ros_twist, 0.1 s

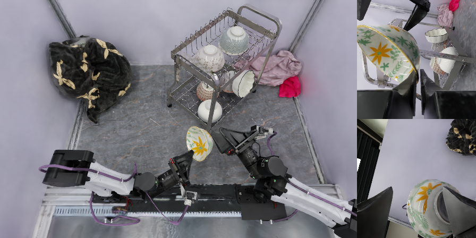R 151 -109 299, 76 55 35, 27 21 -94, 77. L 101 -14 215, 49 -86 11, -7 -17 -98, 4. Camera -170 9 954, 50 3 -87, 1 -100 -3

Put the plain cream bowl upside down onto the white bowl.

right_twist: {linear: {x: 0.000, y: 0.000, z: 0.000}, angular: {x: 0.00, y: 0.00, z: 0.00}}
right_gripper: {position: 0.078}
left_twist: {linear: {x: 0.012, y: 0.018, z: 0.143}, angular: {x: -0.64, y: 0.05, z: 0.08}}
left_gripper: {position: 0.000}
